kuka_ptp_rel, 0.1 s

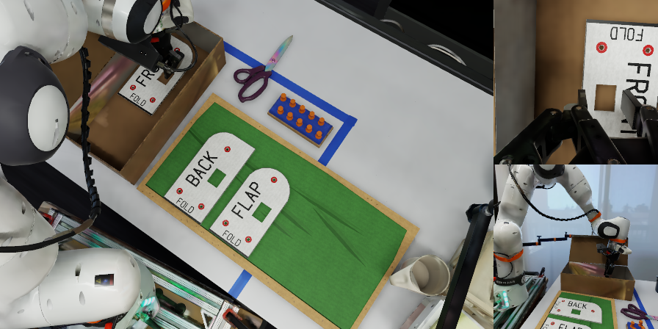R joints 32 19 -15 -124 12 132 13, 489 167 91, -19 2 -98, 8 100 1, 40. Camera 142 -297 1051, 22 17 -96, 45 -89 -5

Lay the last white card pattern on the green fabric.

PTP_REL {A1 -0.54, A2 0.77, A3 0.65, A4 -0.25, A5 0.08, A6 1.06, A7 -0.13}
GRIP(40.0)
